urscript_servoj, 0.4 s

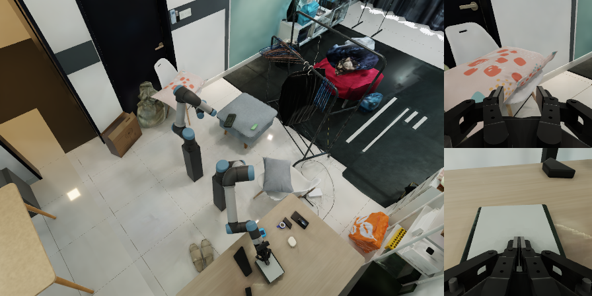R joints -304 -51 86 -181 -73 -11, -298 -1065 814, -20 -82 -54, -97 23 0, 1. L joints -172 -75 130 -32 38 -189, 389 633 700, 46 85 -25, 85 -50 -17, 43. Camera -817 -1176 2728, 39 45 -80, 75 -66 0
servoj([-5.3047, -0.8827, 1.4954, -3.1563, -1.2705, -0.1987]) # right
rq_move(251) # right
servoj([-3.0086, -1.3079, 2.2679, -0.5522, 0.6640, -3.2939]) # left
rq_move(127) # left

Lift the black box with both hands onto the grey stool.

servoj([-5.3175, -0.8976, 1.5216, -3.1571, -1.2633, -0.2081]) # right
rq_move(253) # right
